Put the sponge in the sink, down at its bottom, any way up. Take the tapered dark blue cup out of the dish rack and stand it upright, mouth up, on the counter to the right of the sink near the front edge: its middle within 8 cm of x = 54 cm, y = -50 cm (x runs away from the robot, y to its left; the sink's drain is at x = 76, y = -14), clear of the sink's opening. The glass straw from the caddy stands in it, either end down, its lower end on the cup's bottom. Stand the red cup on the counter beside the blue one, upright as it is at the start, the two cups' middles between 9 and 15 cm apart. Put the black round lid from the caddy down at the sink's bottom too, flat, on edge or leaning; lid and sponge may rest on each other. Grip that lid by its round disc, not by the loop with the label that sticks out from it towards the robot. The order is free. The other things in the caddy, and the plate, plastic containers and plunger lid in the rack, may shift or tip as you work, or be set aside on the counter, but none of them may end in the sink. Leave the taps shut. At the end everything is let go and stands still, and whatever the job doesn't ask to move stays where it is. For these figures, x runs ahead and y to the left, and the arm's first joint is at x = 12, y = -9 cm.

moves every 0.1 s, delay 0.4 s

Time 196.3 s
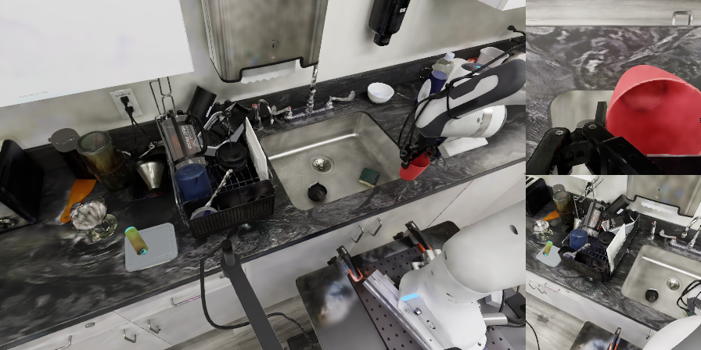C551 R631676404500600500406500465076e620534315

R544504519
R546504520
R547505520
R551505522
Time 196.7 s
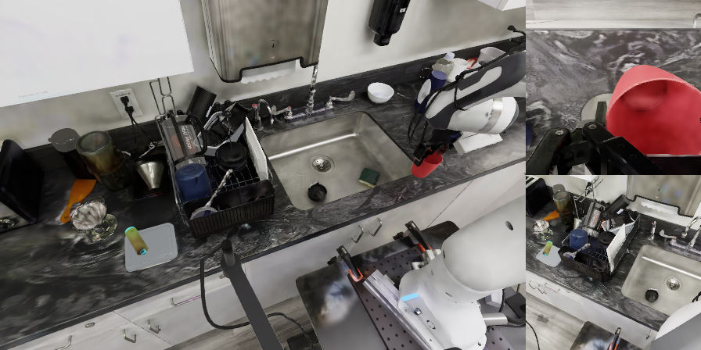C551 R640676407499600500406500465076e620535319

R545505519
R542513519
R537519518
R535523517
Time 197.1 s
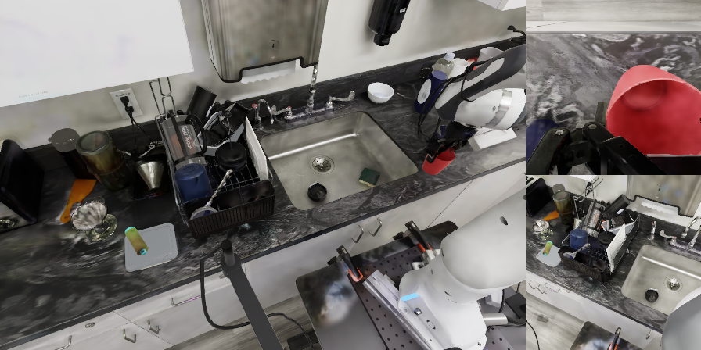C551 R652676410499600500406500465076e619536325

R532524516
R526521516
R519521514
R513520513
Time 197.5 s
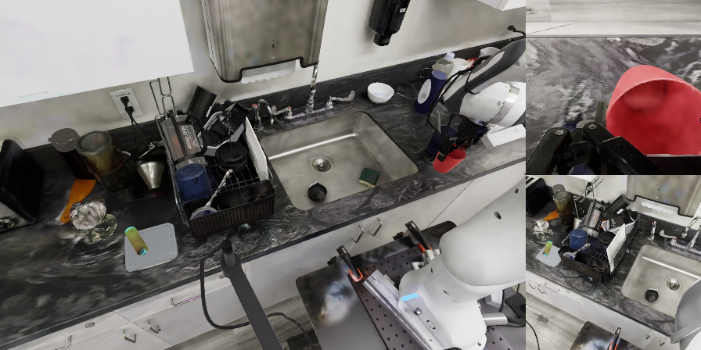C551 R663679413499600500406499465076e618539333

R510519512
R509518512
R509517512
R510516512503500499490
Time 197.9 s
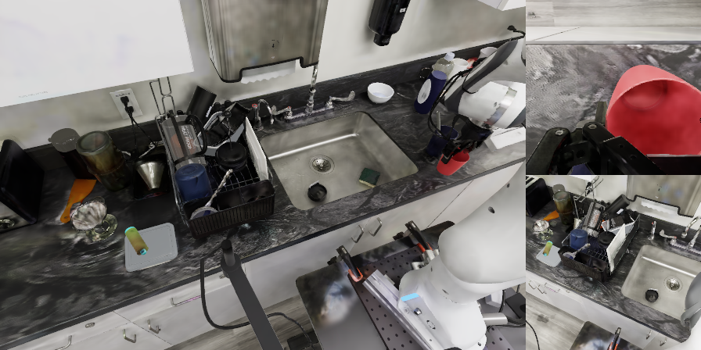C551 R666684413499600498406498465076e617541340

R510516512503500499490
R510514511
R510511511
R510509511
